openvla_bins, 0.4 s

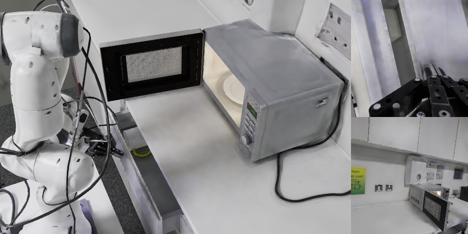R -193 131 1532, 82 42 39, -57 60 56, 0. Camera 1080, 0 -72 -69

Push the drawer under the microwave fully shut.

159 121 135 128 127 126 1
